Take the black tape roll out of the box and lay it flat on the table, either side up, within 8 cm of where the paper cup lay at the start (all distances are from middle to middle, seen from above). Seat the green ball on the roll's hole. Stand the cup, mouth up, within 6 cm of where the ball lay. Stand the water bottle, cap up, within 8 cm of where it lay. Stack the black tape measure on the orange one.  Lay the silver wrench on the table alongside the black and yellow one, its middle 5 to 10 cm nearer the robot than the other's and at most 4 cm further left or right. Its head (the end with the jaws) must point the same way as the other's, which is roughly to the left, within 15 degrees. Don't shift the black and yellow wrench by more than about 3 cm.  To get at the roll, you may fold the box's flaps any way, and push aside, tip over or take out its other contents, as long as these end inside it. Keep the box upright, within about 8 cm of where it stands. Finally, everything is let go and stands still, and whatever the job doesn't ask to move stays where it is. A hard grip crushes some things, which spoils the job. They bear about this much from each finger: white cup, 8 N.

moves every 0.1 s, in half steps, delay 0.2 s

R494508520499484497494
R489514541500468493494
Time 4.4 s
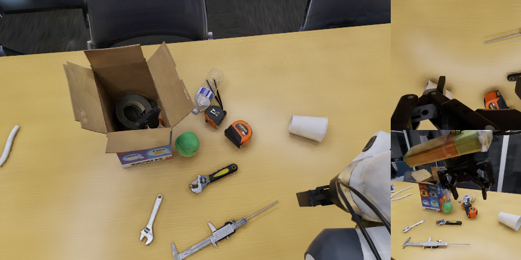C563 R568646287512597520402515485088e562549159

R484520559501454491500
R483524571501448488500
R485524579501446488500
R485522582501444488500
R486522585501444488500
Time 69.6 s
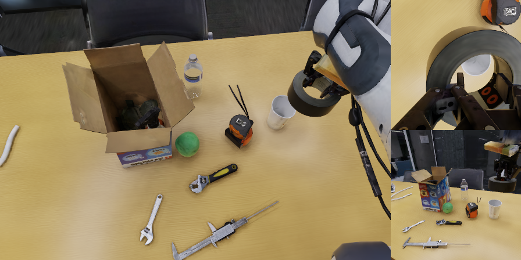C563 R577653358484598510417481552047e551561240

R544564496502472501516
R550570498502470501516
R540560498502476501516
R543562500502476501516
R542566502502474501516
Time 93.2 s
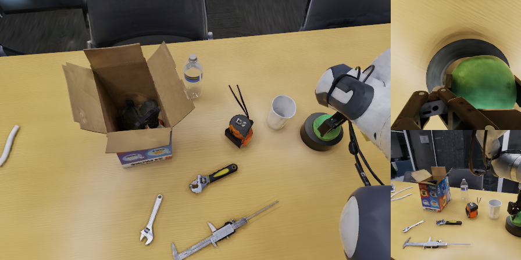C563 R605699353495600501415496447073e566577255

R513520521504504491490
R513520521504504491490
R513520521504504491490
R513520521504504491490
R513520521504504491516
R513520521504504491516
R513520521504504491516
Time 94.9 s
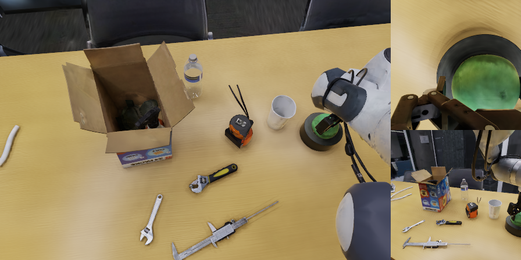C563 R607702357499600503414501449088e567579257

R481392489504508501500
R465372484511516502500
R439390476519524504500
R420420465523530506500
R408456461529532508500
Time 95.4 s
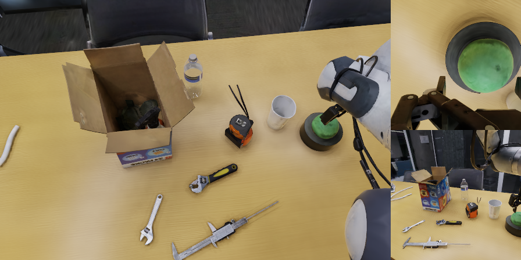C563 R606688360501600509412505453088e566574253

R406482457532534510500
R408498457534536511500
R413504458534538514500
R413504460536538515500
R417504463536536515500
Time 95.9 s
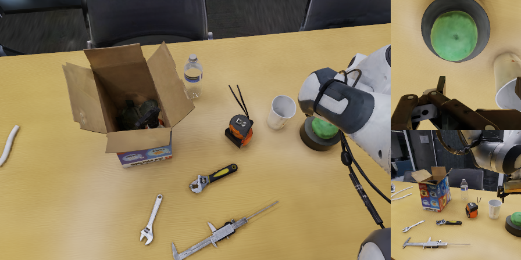C563 R590680360502595532403510476088e559563242

R423502464531534514500
R434502465528530512500
R449502468522526510500
R471500471514518507500
R485500473511514505500
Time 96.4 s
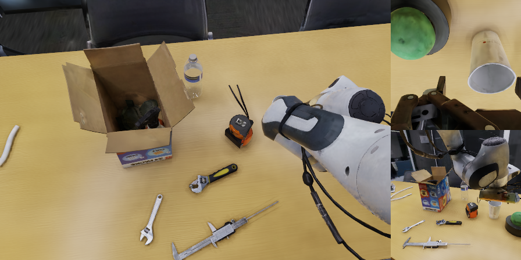C563 R574682358503586551400505498088e557560239

R492498476509512504500
R491498477511510502500
R490502476509508501500
R490504476507508500500
R492508476506508499500
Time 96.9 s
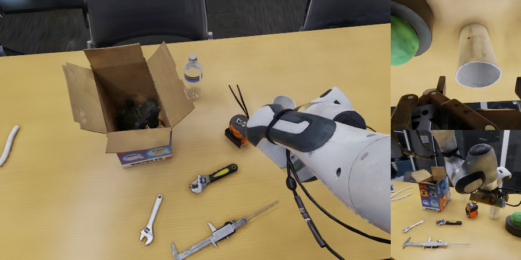C563 R569681358504581558400500507088e559561240

R493512478504508501500
R496514481503506499500
R502516482
R507516483
R508516484
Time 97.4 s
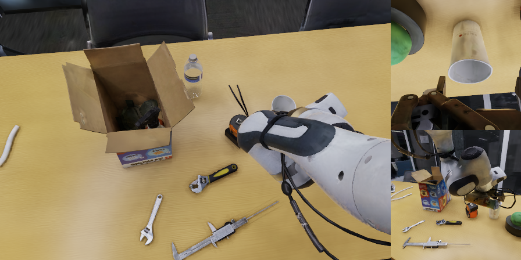C563 R566680357505578562400499510088e562561240

R508516484
R507514486
R504508491
R501504496
hold
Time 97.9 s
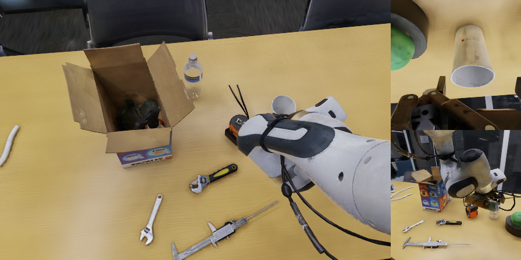C563 R567682355507579561401500511088e562561240

hold
hold
hold
hold
R500516517
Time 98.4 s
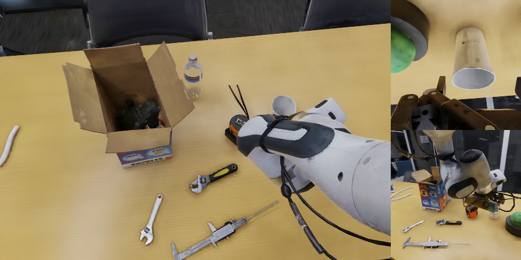C563 R567683354507579561401499512088e562562242

R501536534
R502550547
R504560561
R506558562
R507554561
R509548557
R511542556
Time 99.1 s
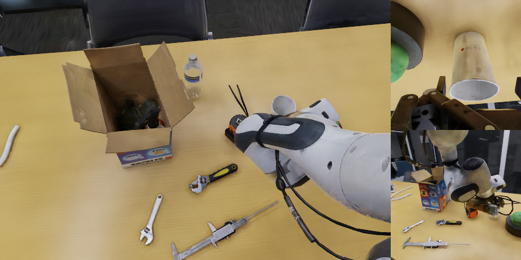C563 R567691359507580560401499513088e563567247

R511538551
R510532546
R508528542
R508520534
R507516532
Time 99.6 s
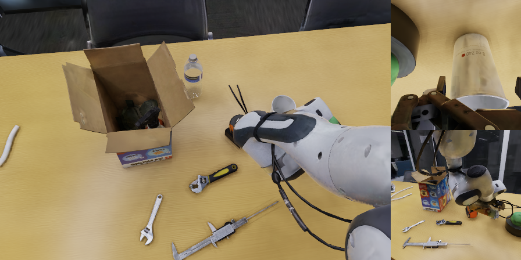C563 R568698365507580560401498513088e564574253

R507516529
R507516529
R507518529
R507518529
R506514526
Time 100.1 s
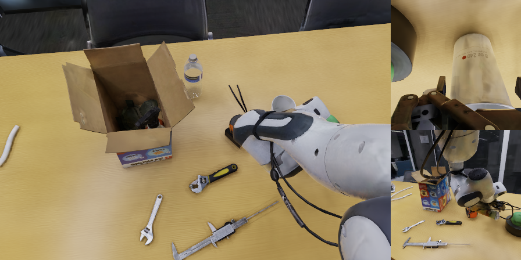C563 R568701368506579560401498513088e564577256

R504510522
R504506519
R503502517
R503502517
R504502515
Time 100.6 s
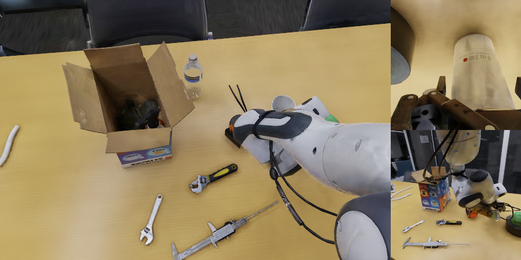C563 R568702369506579560401498513088e564579257

R503504514
R502504508
R499504504
hold
hold
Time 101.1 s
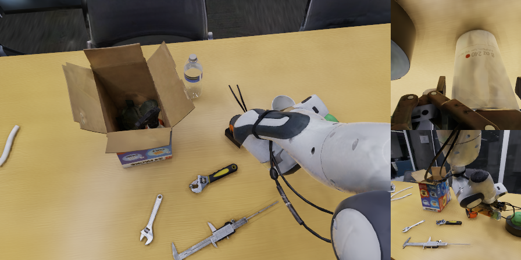C563 R569703371507579561401500511088e564580258

hold
hold
R501498498499500502487
R499498497499500502487
R499498497499500502490
hold
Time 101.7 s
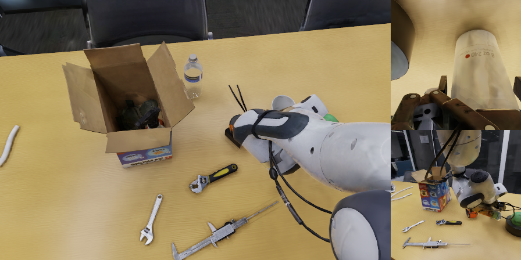C563 R569703371507579561401500511075e564581258

hold
hold
hold
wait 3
R501484498
R501470498
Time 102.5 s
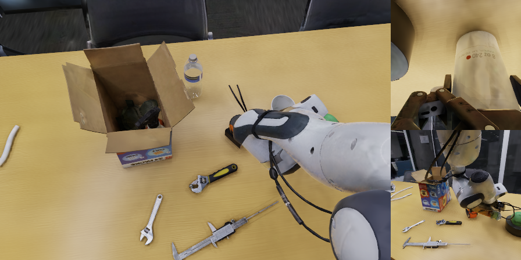C563 R569703371507579561401500511075e563580258

R501458498
R498452496
R496436492
R495422487
R491406482
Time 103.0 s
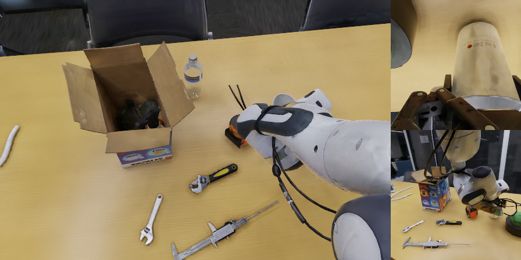C563 R570697373506579561401499510075e562577256

R487396477498498499500
R466402467494484498500
R448414460489470498500
R436438452485460497500
R433456449486452493500
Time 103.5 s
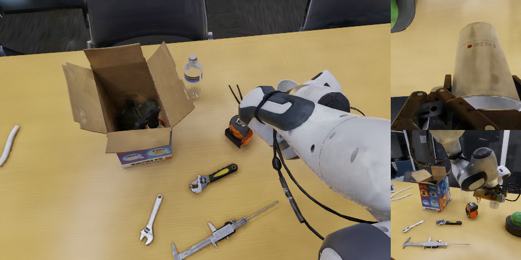C563 R566678373502579561400499505075e554567246

R431468448484448492500
R432474451485446490500
R429474454487446491500
R428474456488444492500
R424476458490444493500
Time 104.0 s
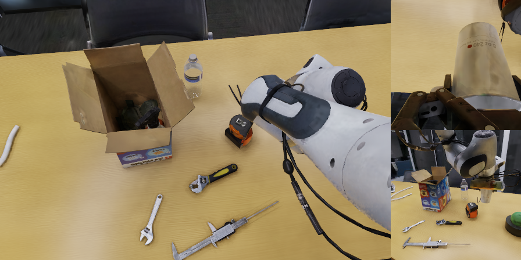C563 R554671368488585552403500478075e554560238

R424478463492444494500
R424482465493442495500
R425486471497442498500
R429490476498442499500
R429494480500442500500
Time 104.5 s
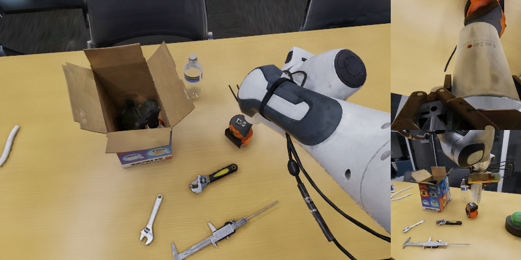C563 R538667359473589537418498443075e555556233

R428498482502444504500
R425502485504444505500
R424510487506444509500
R422516490507444512500
R422524493510446514500
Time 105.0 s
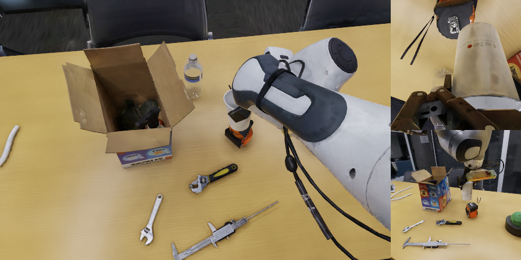C563 R524667353461589523443496418075e556556233

R422532498509446516500e515530546
R422536500510446517500e516536552
R422538500509448518500
R423538503511448520500
R418536503510448521500
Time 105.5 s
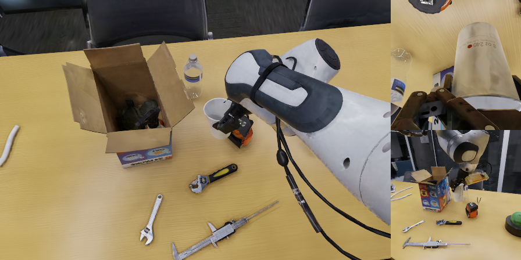C563 R512670347450586510471495404075e557558236

R422550505510452521500
R425564507508454520500
R447554514509470516500
R463564518507482512500
R475572522506490509500
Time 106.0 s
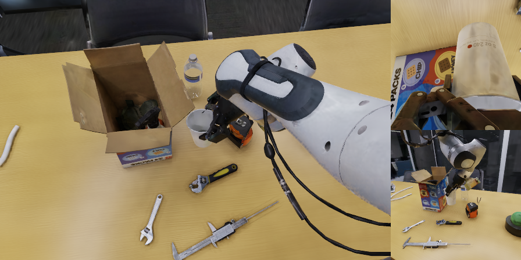C563 R499679342442581494504496400075e557565244

R483556522506494509500
R485558526506496509500
R488558528507500507500
R487558530507502507500
R487556530508502506500
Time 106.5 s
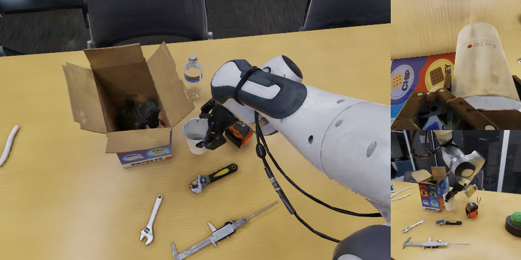C563 R497688341441580490510495401075e557570250

R485550529508502506500
R485542529508502506500
R487530530508504506500
R488526528508504506500
R488526528508504506500
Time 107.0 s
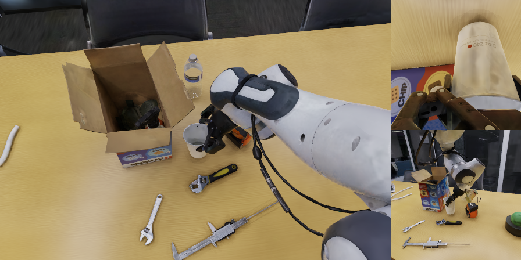C563 R497696341440580490511495401075e557574253

R488528528508502506500
R489530527509502504500
R489530527509504504500
R488524525509504504500
R488518525508504506500
